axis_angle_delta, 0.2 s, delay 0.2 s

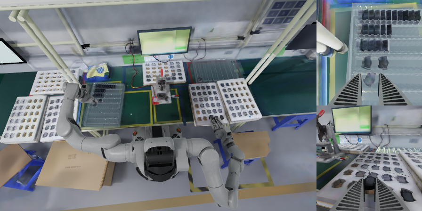R 303 -460 75, 94 20 -27, 21 -98 1, 25. L 536 521 76, 26 -2 -96, -10 -100 0, 41. Camera -167 9 1290, 46 -3 -89, -8 -100 -1

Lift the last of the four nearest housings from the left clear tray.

right position: -0.1 0.2 -0.8; rotation: -0.03 0.03 -1.00 3.1; gripper: 2.0
left position: -0.9 0.1 -2.0; rotation: 0.03 1.00 0.00 3.0; gripper: 4.2
